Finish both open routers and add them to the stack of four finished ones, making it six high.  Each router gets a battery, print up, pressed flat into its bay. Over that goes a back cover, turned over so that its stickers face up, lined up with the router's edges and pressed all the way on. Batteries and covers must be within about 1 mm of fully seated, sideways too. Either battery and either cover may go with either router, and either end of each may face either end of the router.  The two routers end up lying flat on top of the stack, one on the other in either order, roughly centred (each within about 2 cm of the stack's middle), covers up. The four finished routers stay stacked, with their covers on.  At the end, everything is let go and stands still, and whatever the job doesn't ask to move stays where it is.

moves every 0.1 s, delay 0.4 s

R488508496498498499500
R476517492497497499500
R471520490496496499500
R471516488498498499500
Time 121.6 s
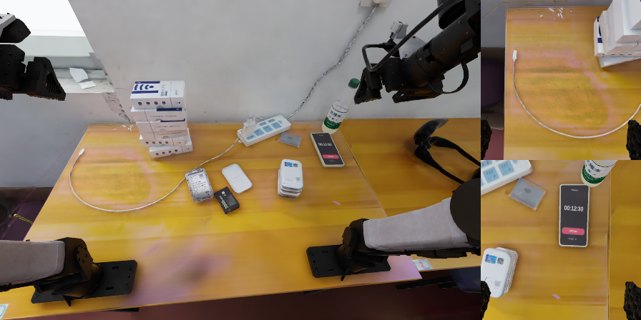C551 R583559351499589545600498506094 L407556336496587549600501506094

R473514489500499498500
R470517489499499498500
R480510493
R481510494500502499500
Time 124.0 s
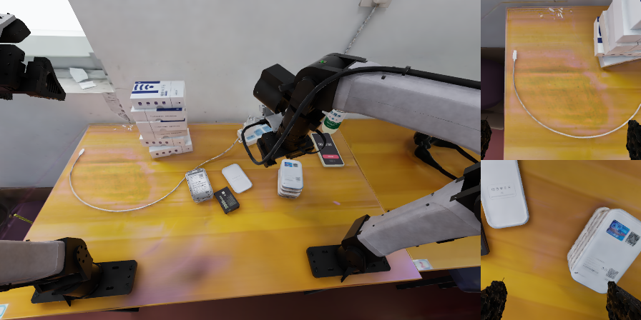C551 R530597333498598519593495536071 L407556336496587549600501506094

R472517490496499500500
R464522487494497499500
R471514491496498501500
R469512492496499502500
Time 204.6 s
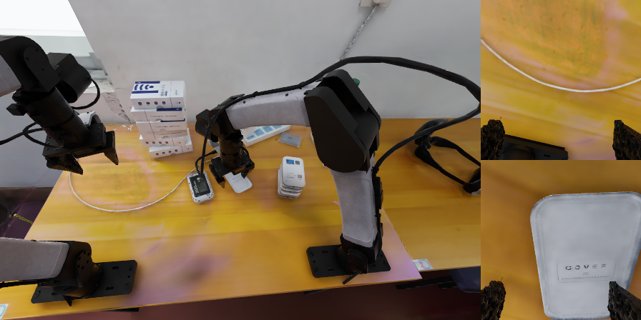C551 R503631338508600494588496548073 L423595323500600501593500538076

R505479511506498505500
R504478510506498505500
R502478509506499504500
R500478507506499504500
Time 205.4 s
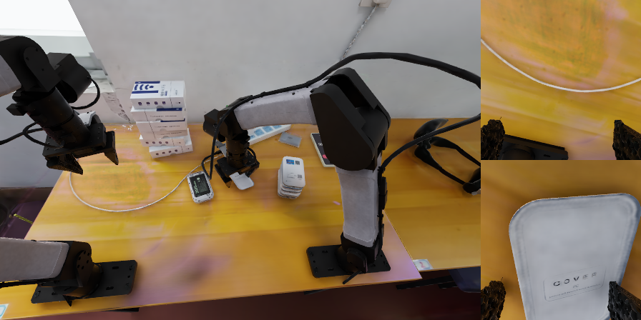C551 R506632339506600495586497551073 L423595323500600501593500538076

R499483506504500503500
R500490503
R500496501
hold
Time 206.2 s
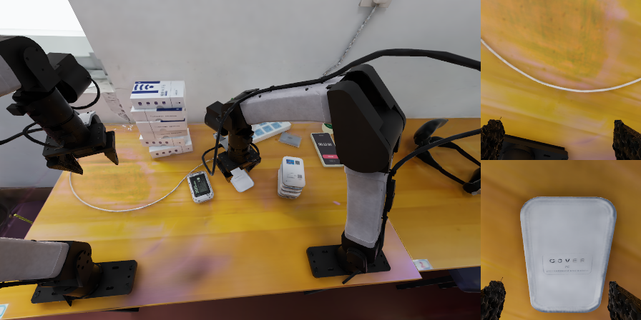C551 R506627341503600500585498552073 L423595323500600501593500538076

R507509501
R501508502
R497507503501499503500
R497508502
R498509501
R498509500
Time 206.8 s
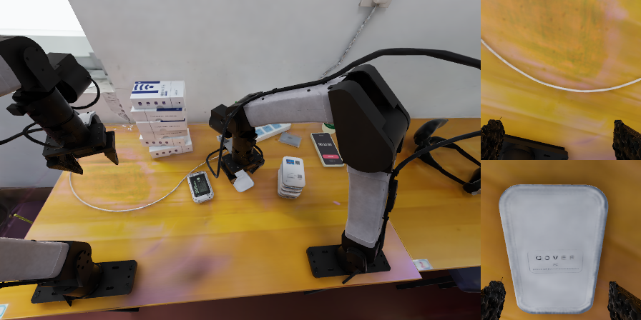C551 R509629341503600499585497552073 L423595323500600501593500538076

R498509500
R498508500
R499507499
R499507499
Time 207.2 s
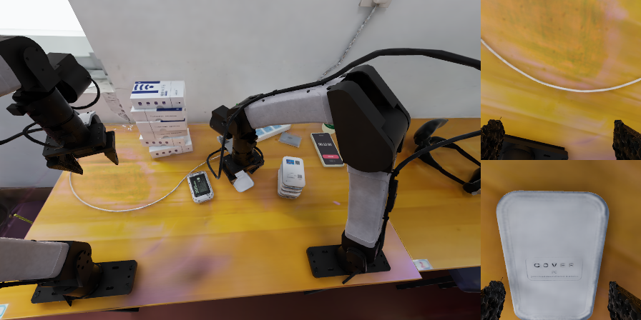C551 R509631341502600500585498553073 L423595323500600501593500538076

R499507499
R499506499
R499505499
R500505498
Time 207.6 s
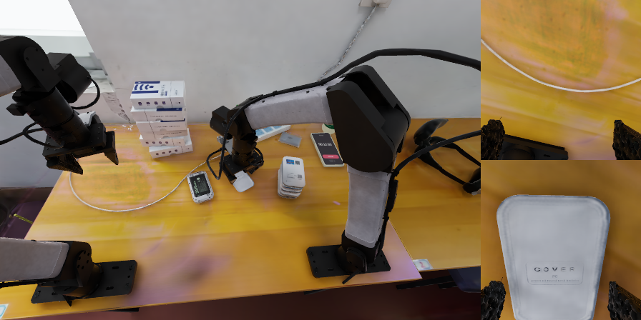C551 R509631342502600501585498553073 L423595323500600501593500538076

R500504498
R500504498
R500503498
R500503498
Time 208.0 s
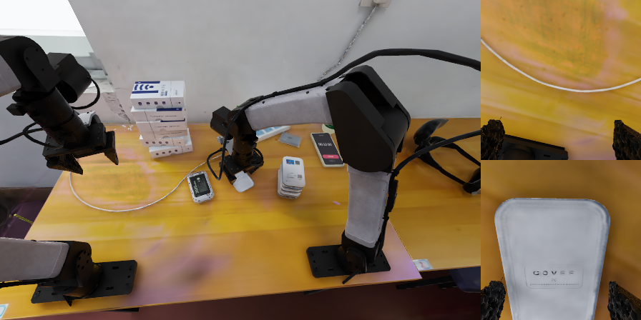C551 R508632342501600502585498553073 L423595323500600501593500538076

R500503498
R500502499
hold
hold
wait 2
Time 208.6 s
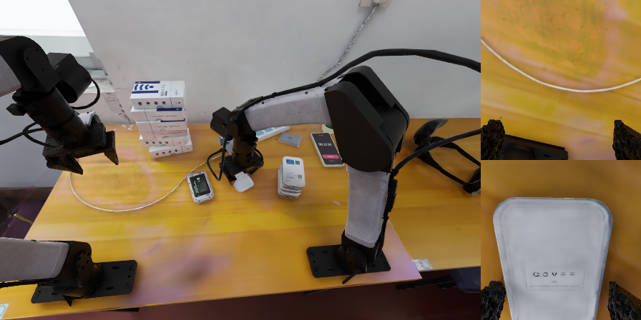C551 R508632342501600501585499553073 L423595323500600501593500538076

R500499500500500500482
R500499500500500500482
R500499500500500500490
R500499500500500500494
R500499500500500500494
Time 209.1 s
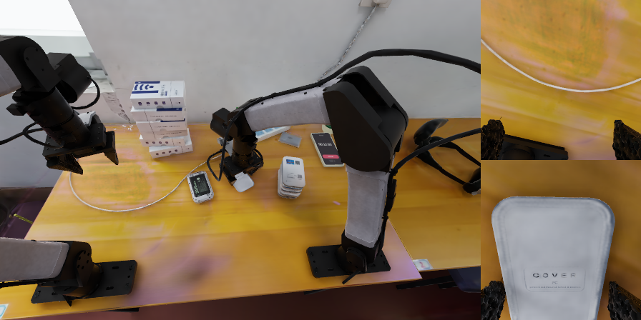C551 R508633342501600501585499553069 L423595323500600501593500538076

R500500500500500500494
R500488500500500500504 L508499500501501495508
R500475500 L515499500503501490508
R498466497499501504500 L525497500506501483505
R496459495497502509500 L532496500508502478500
R496460492494503515500 L536495501510502475500
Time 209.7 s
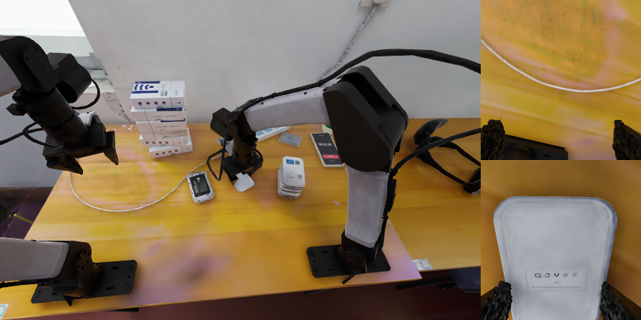C551 R508633341501600501585499553063 L423595323500600501593499538078

R494461491493504521500 L537494503511503474500
R492464489492504525500 L538494504511503473500
R491469484490503526500 L539493505512503472500
R487471485490503527500 L539491505512503472500
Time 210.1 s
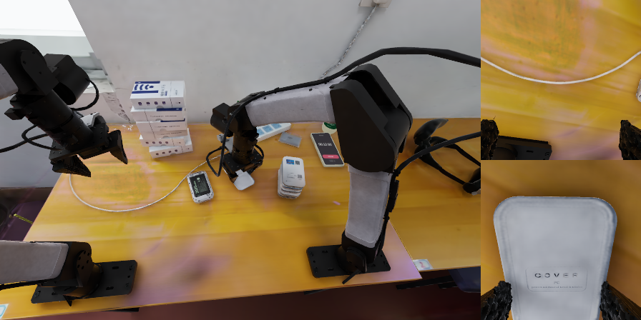C551 R508628341498600497585503552063 L430595322515599504591485538084

R484470487491503529500 L540490506513503472500
R483469488492503530500 L540488507513503471500
R482466488493503531500 L540488507513502471500
R481465489493503531500 L541486508513502471500
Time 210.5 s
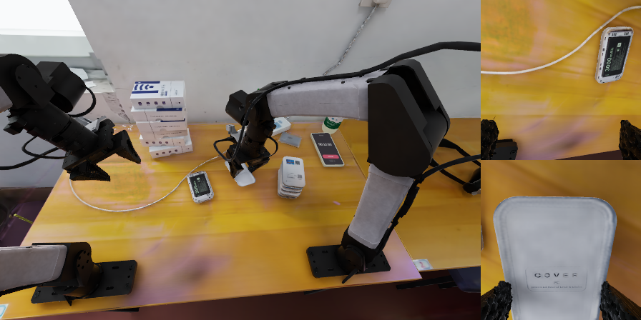C551 R508620338479597488586524545063 L440594321538592509585461535084

R481464489493503532500 L541485508514502470500
R481464490492504532500 L542483508514503470500
R482463490492504532500 L542482508514503470500
R482462490492505532500 L541479509515503470500
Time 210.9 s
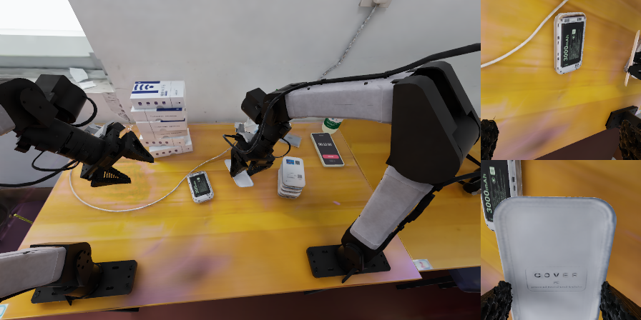C551 R506615333456588480580548536063 L449594321560579516573439530084

R482460490492505532500 L540478509515503469500
R483458491492504532500 L539475509516503469500
R483457493492504533500 L539473509516503469500
R484456493492504533500 L538469510517503469500
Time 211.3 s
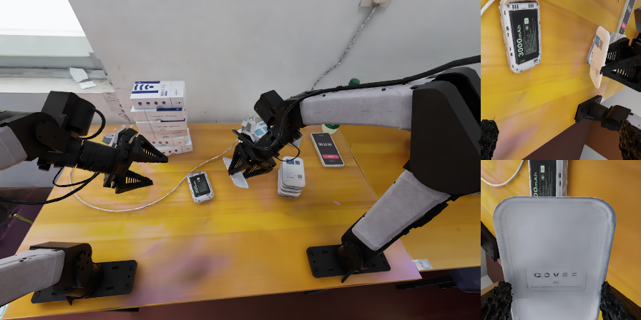C551 R503610330435572475567570526063 L460594320577560520555421525084

R485456492493504533500 L538465510519502469500
R486452494494503533500 L537464512519502470500
R487451495496503532500 L535465510519502472500
R488452497499501527500 L528466508518501476500
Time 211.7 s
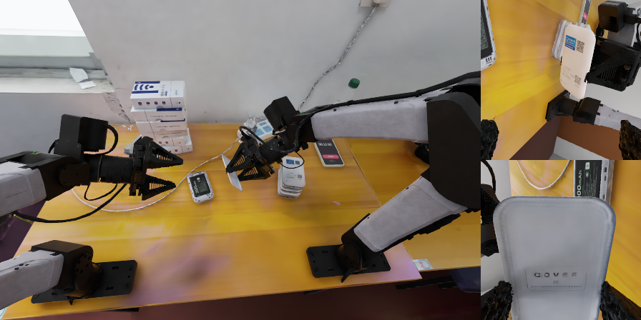C551 R500605326418551473549586513063 L471595320590538523533408521084

R490454497502500523500 L524466509517499481500
R492460497504499520500 L519465510516498485500
R494468495503498516500 L514466510515497489500
R495475493503497513500 L510472510513497492500
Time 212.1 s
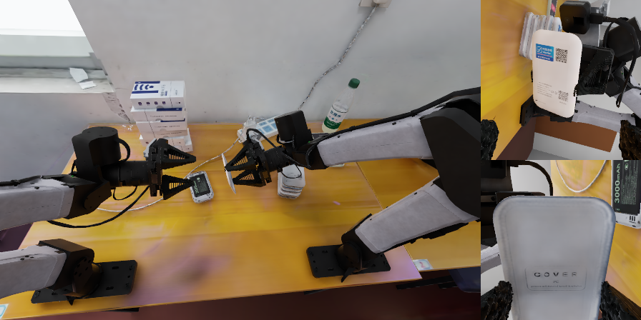C551 R498600324407528476529596498063 L480595322596519522515403517084

R496477492503497511500 L510478510511497494500
R497479492503498510500 L510481511509498495500
R498482491503498509500 L510480511509498496500
R498484491503498508500 L509480511509498496500
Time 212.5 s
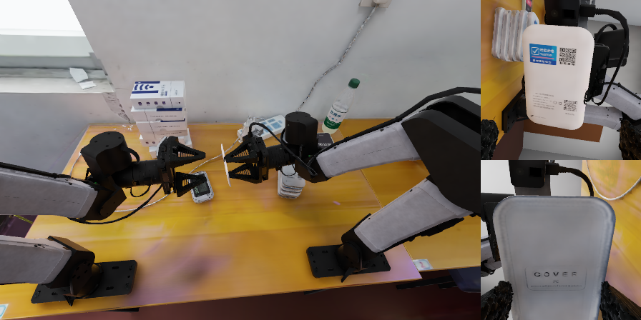C551 R496593325403513479515599495063 L486591323597508521505401511084

R498485492504498507500 L507481509509498496500
R498486493504498506500 L504484507508498496500
R499488493504499505500 L503485506508498496500
R499490493503499504500 L503484505508498496500
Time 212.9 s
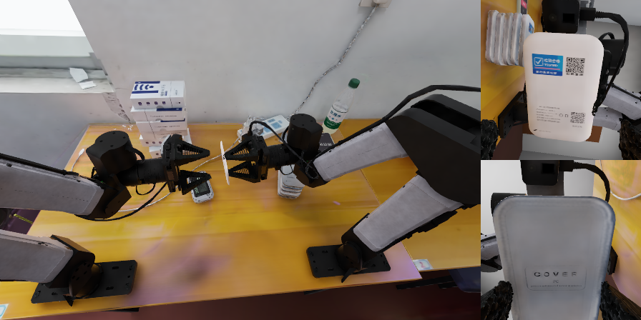C551 R496591325402507479509599494063 L488590324597506522504401510084

R499491493503499504500 L503484505508498496500
R499492496503499503500 L502484505508498496500
R500493499503500503500 L502485504507499497500
R500496500 L501488503505499497500
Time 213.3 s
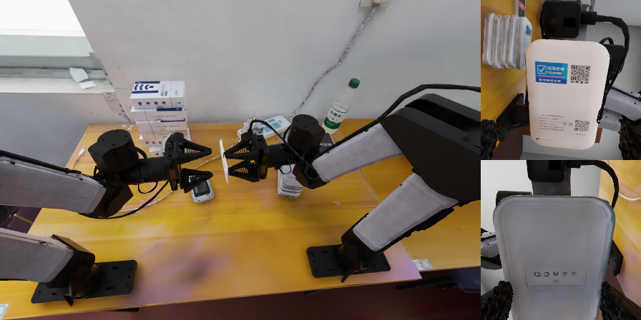C551 R495589324402505479506600495062 L489590325597506522504400509084

R500497500 L501492502503500498500
L500496500
hold
hold
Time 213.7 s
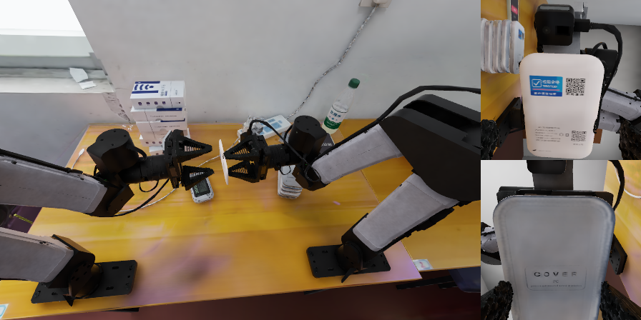C551 R495588323403503478503600497062 L490588326597503524502400505084

hold
hold
L505503503
L509504505
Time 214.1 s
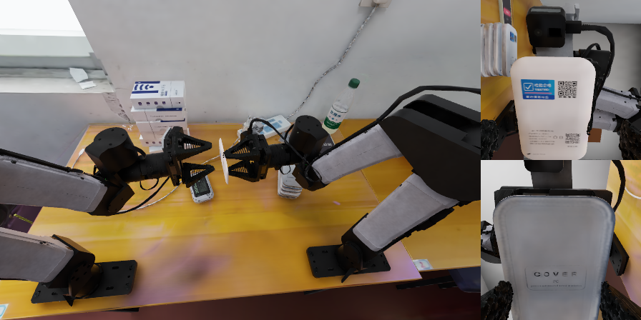C551 R495587323403502478503600498062 L490586326597501524500400502084

L511504506500501500500
L510502505
L507500505
L506499504
L506499503
L506499503
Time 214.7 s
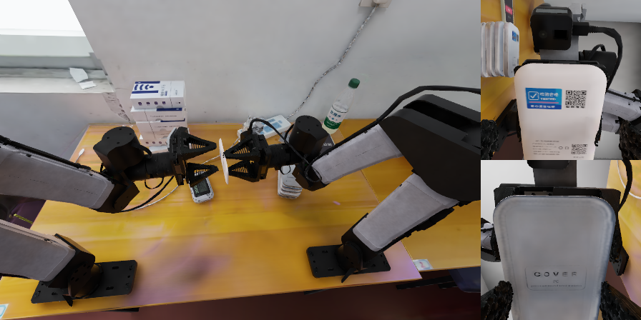C551 R495587323403502478503600498062 L493587327597501523501400503084

L505500502
L504501503
L504501502
L503501502
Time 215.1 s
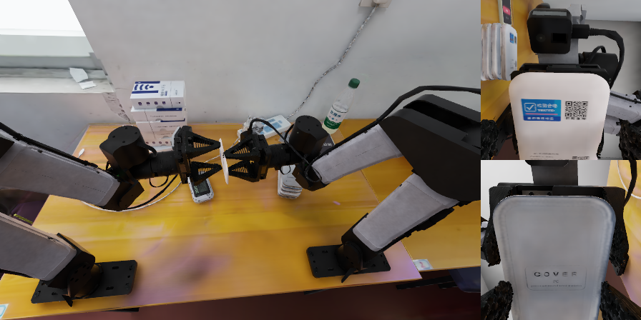C551 R495587323403502478503600498062 L495587328597501522500400502084

L501500501
L500501502
hold
hold
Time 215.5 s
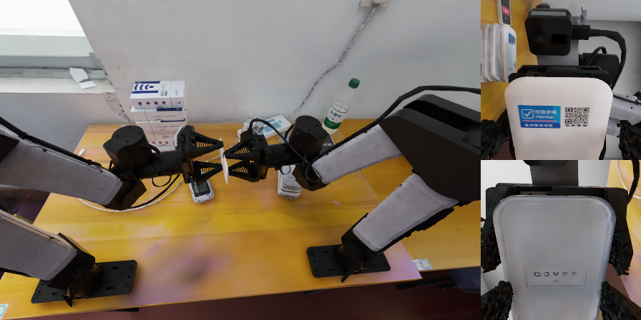C551 R495587323403502478503600498062 L496587328597501522500400502084

hold
hold
hold
hold
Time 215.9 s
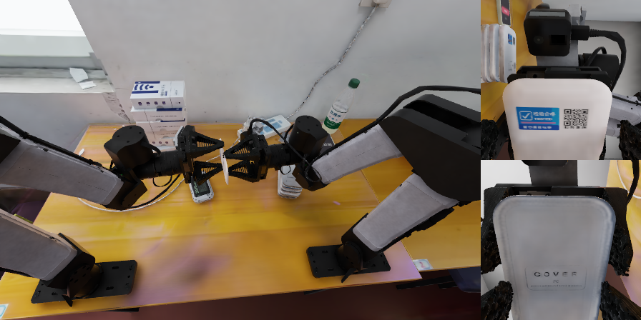C551 R495587323403502478503600497062 L496587329597501523500400502084

L500500500500500499472
L500500500500500499472
L500500499500500499485
L500499499500500500494
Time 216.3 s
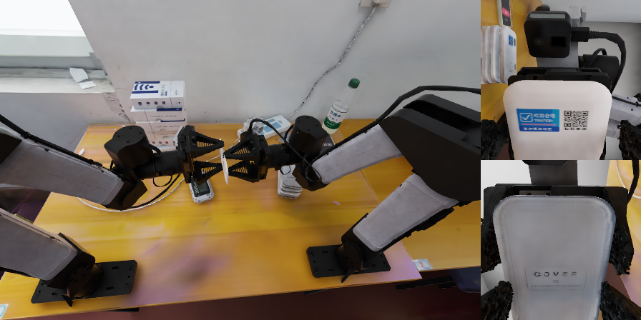C551 R495587323403502478503600497062 L496587329597501523500400502084

L500499499500500500494
L500499499500500500494
R500500500500500500524 L500499499500500500504
R500500500500500500524
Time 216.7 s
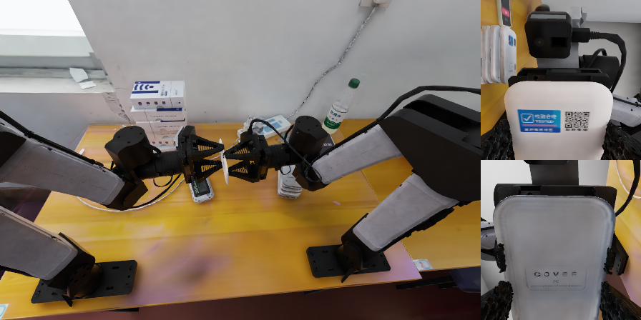C551 R495587323402502478503600497063 L496587329597500523500400502063

R500500500500500500515
hold
hold
hold
R514500504501500499500 L492502499499500503500
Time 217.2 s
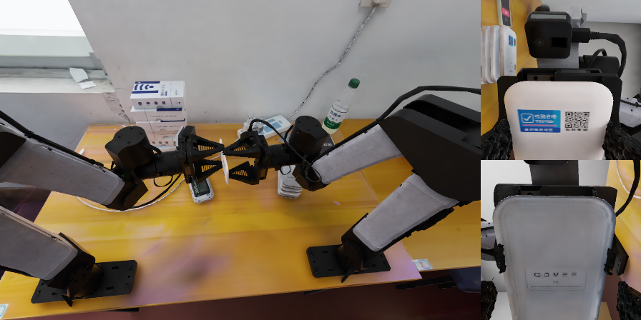C551 R495587323402502478503600497085 L497587329597500523500400503063

R529500508501500498500 L484505498498500507500
R530500508 L484507497497500508500
R525501506504498491500 L485518498494500515500
R518504500505495483500 L489531498490501522500
R519503501507494477500 L489535500488500527500
R523508503506495472500 L488534501488500529500
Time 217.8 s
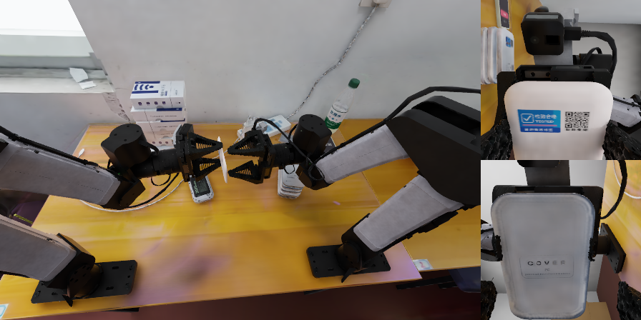C551 R499587325402503480504600497085 L495585329597501525500400501063

R529515501505496466500 L486538501487499530500
R535514498506496463500 L484543500485498532500
R539511496508495460500 L482543498485498532500
R542512494508494457500 L482541496486498532500
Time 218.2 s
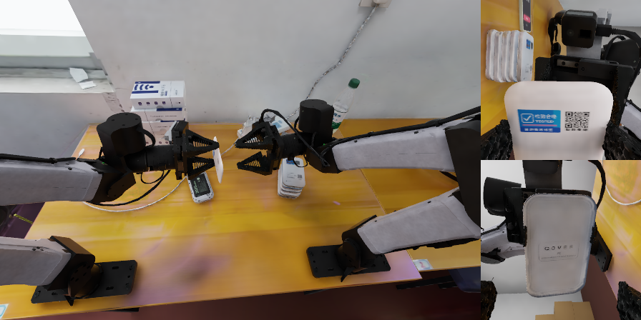C551 R503585328403513479512599505085 L493587330595517525516401505063

R543515492506494456500 L481540495486499532500
R542518491503494458500 L482541493485499532500
R540520491501495461500 L482542493485499532500
R537519493500496464500 L481540492485499532500
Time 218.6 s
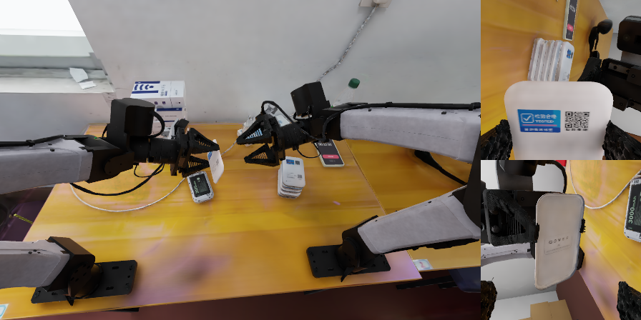C551 R506586332408535482533594513085 L490592333586543526540410514063

R533515498502497467500 L480538492485499532500
R530510501504497469500 L478535493485499532500
R528509502504498469500 L478534492486499532500
R528508504504498469500 L477534491485499532500
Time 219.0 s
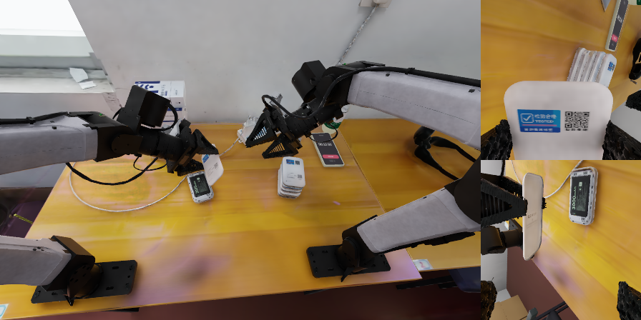C551 R516588333428567485563574524085 L488599334571566524562425523063

R529508505504499469500 L476532489485499533500
R530507506505500469500 L475530489485499533500
R530506506505500469500 L475528488485498533500
R530504507505501469500 L474527487484497533500
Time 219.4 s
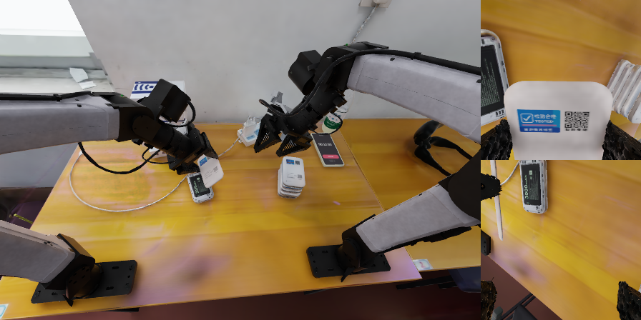C551 R523590334450586489581551531085 L486605336551584519578445530063

R526504506503502474500 L474528486485497528500
R523503504502503480500 L475527485487497523500
R519502502501504485500 L475526483489497518500
R515501501500504488500 L479522485490498515500
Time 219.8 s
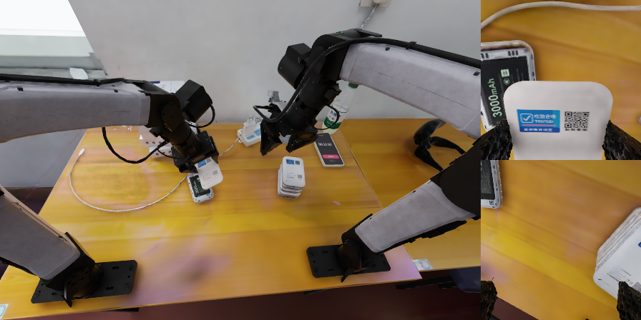C551 R529591336475597495589525538085 L485611337528595513589469533063

R511500501499503490500 L482520487491498512500
R510500501499503491500 L483520487490499512500
R509500501499503491500 L484519487491499512500
R509500501499503491500 L485519487491499512500
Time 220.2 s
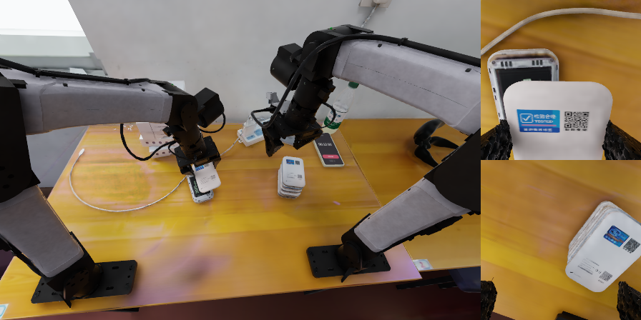C551 R534592337491600499592509539085 L482616337513599509592485536063

R508500500499503492500 L485516487491499510500
R507500500498503494500 L486513487492499509500
R506500499498504495500 L486510487492499508500
R506500499497504495500 L486510487492499508500
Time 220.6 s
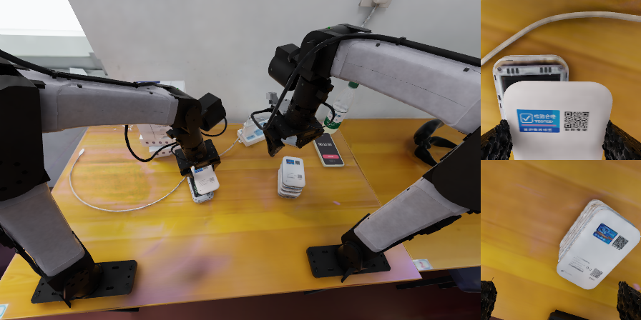C551 R535592338496600501592503539085 L481620338508599508592490537063

R505500499497503496500 L487509487492499508500
R505501499498503496500 L487509487492499508500
R504501499499502498500 L487508488492499507500
R503500499 L490505489494499505500
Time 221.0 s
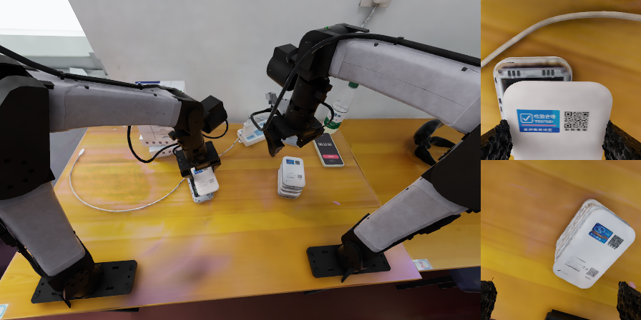C551 R536592338499600502592501539085 L481621337506600507593492537063

L493502493496499503500
L495500496
L497500498
hold
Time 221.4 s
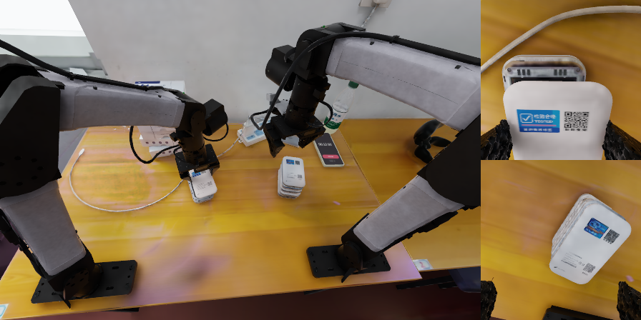C551 R537592338502600500593498537085 L479623336502600503593497538063

hold
hold
hold
L499503504
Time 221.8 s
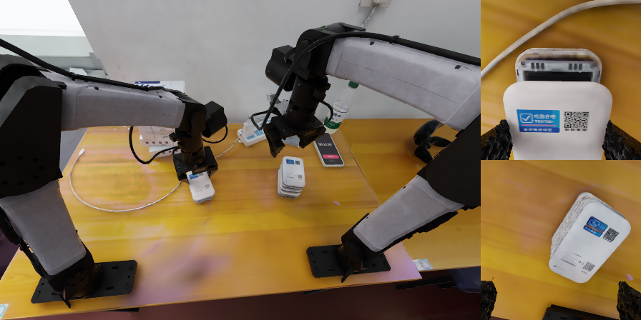C551 R537592338502600500593498537085 L478623334499600500592500538063

L497505507499500500500
L496507510
L496506509
L497505507
L500505505
L501507504
L501509504
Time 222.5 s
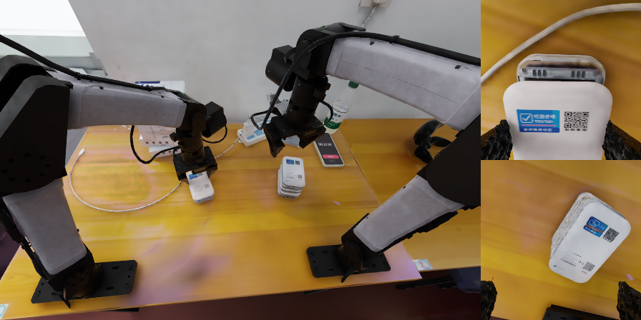C551 R537592338502600500593498537085 L477625335498600499592502540063

L501510504
L501511504
L500510503
L499509502
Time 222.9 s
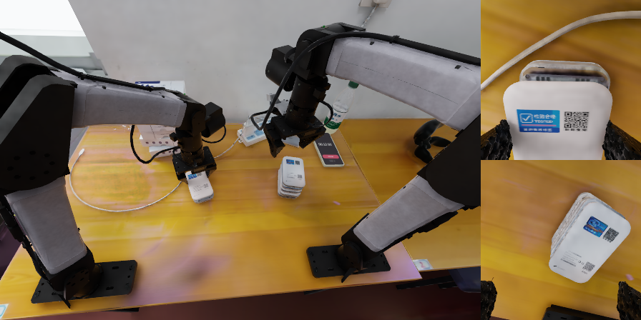C551 R537592338502600500593498537085 L476626335498600498592503540063

L498508501
L498508500
L498506500
L500503501
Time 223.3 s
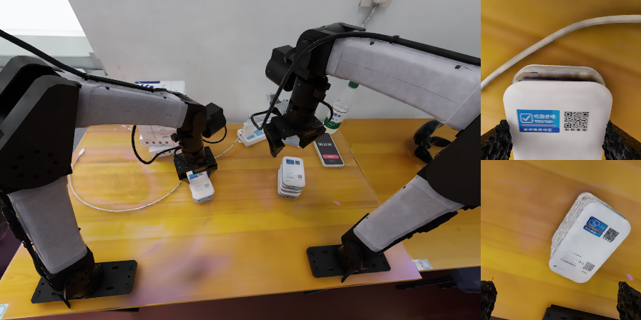C551 R537592338502600500593498537085 L477626336499600499592502540063

hold
hold
hold
hold
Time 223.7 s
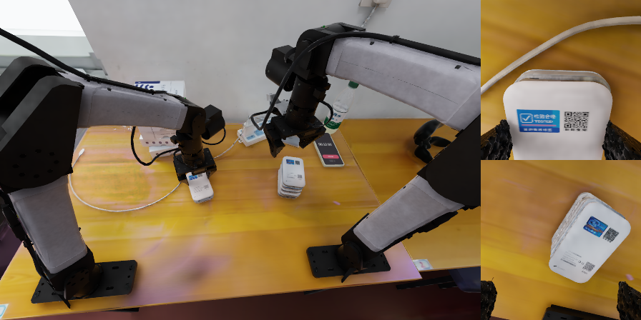C551 R537592338502600500593498537085 L476628336499600499592501539063

hold
L500502498
L500503498
L500504498
L501504499
L501503500
L501503500
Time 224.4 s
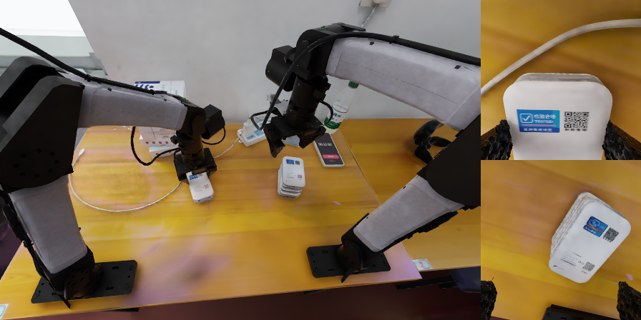C551 R537592338502600500593498537085 L476628337499600499592501538063

L501502499
L500502498
L500502498499500500514
L500502498499500500512
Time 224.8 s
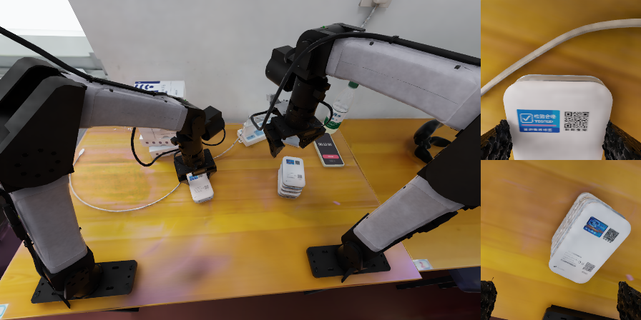C551 R537592338502600500593498537085 L476629337499600500592501538063

L500502499499500500508
hold
hold
hold
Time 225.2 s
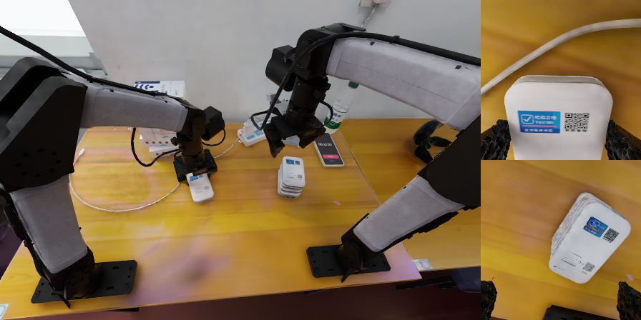C551 R537592338502600500593498537085 L476630337499600499592501538071

L501483500
L501468500
L505464493501500500500
L509462485503499499500
L506471484503499499500
L504480488
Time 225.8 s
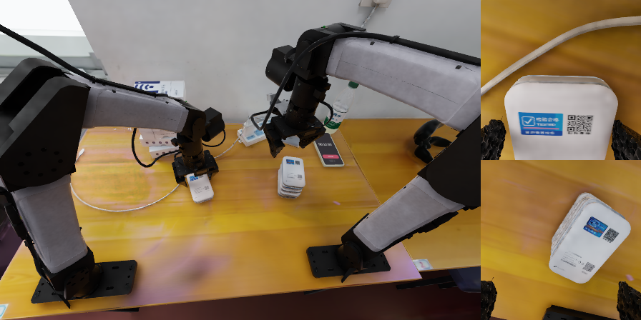C551 R537592338502600500593498537085 L476630336499600498592502538075

L499494492501498500460
L497504493500498501460
L499507495501498501474
L502506499502498499493
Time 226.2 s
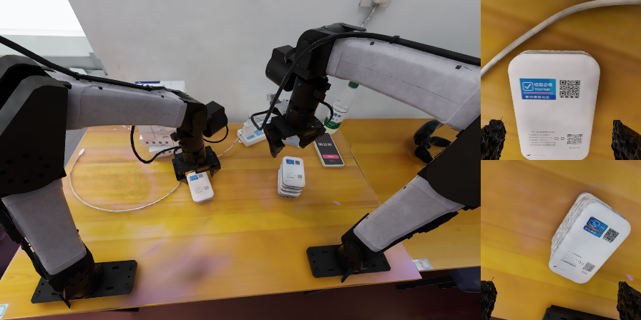C551 R537592338502600500593498537085 L478623335500600500593500537075

L503506501503499499500
L503506501
L503506501
L503507501
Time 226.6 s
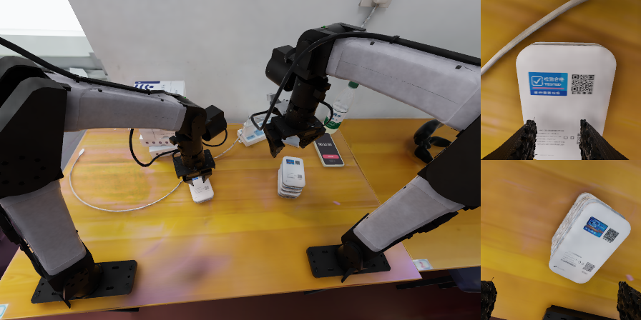C551 R537592338502600500593498537085 L477625332499600498593502538031

L503508501
L502509500
L502508499
L501508499
